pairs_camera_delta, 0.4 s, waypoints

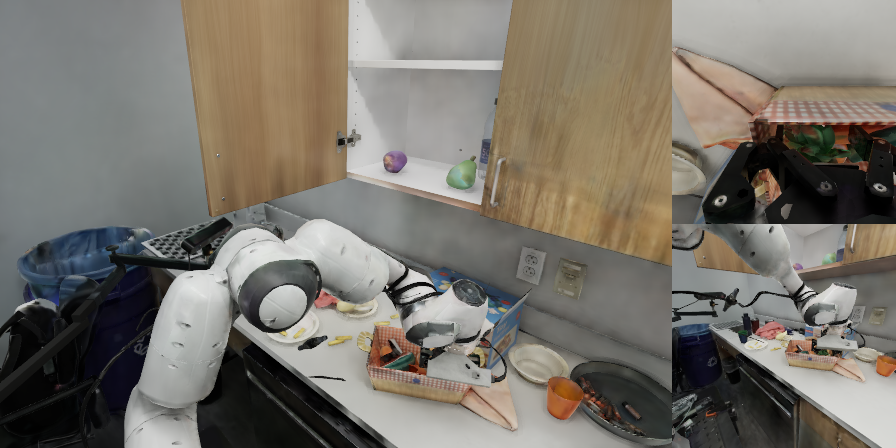R 282 393 1010, 5 75 66, -98 -10 19, 73. Camera 834, 0 -92 -39

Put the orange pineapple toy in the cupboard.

position x=+5 y=+4 z=+3 rotation rx=+0.0 ry=+0.4 rz=-0.7 grip=-52
